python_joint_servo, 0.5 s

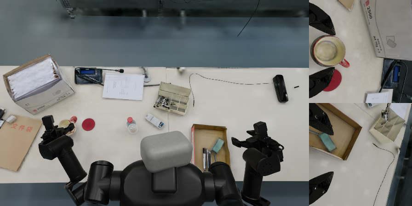R joints 27 -26 -46 -145 32 71 97, 270 -456 234, 52 19 -83, 37 -93 2, 92. L joints 7 19 43 -113 -21 69 -57, 351 593 106, 63 10 -77, 17 -98 1, 83. Camera 8 41 1311, 38 -1 -92, 1 -100 2
right.servo_j([0.470, -0.448, -0.807, -2.529, 0.567, 1.235, 1.693])
right.gripper.move(0.092)
left.servo_j([0.118, 0.328, 0.758, -1.981, -0.370, 1.209, -0.993])
left.gripper.move(0.083)

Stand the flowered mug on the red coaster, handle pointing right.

left.servo_j([0.118, 0.344, 0.757, -2.005, -0.373, 1.228, -1.004])
left.gripper.move(0.043)
